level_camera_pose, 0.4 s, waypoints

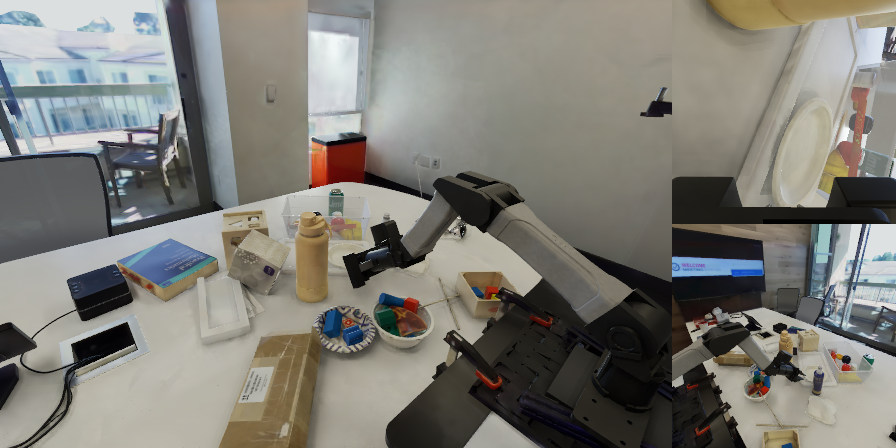R 112 567 856, -47 60 65, -35 -80 48, 22. Camera 621, 1 46 89, 100 -3 0
R528642464453560565465420548022

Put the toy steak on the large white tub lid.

R536613454452557567468418547022
